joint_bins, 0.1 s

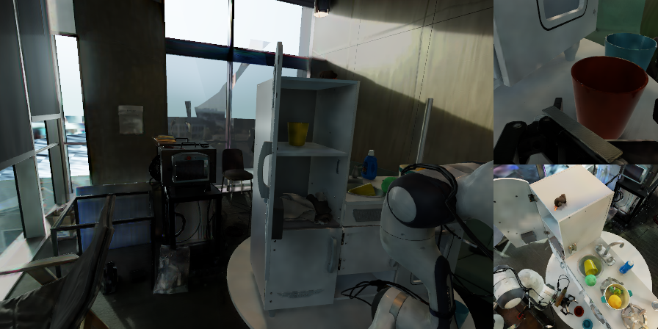R joints -7 58 -12 -117 -114 115 -2, 450 -370 -387, 20 -94 -27, -98 -21 2, 89. Camera 53 493 282, 88 -42 -21, -42 -91 3

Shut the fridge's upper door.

130 125 129 124 130 126 129 252
